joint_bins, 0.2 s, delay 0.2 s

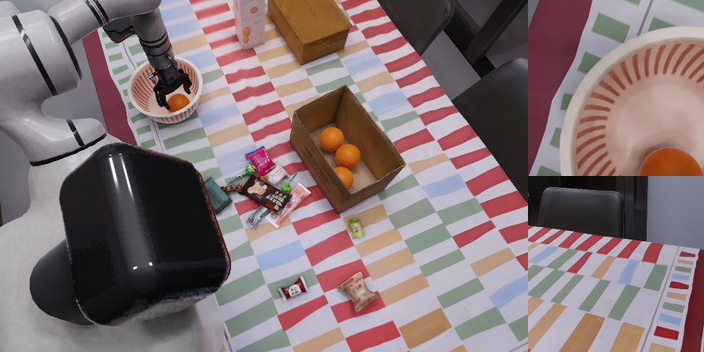R joints -3 111 -33 -76 -111 -89 99, 335 -401 150, 74 35 -57, 41 -91 -2, 62. L joints 15 -83 75 90 126 92 -272, 130 492 74, 0 1 -100, 93 37 0, 62. Camera 130 -93 829, 15 36 -92, 92 -38 0

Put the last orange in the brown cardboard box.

128 128 128 128 128 128 128 255 127 125 130 123 131 123 130 255
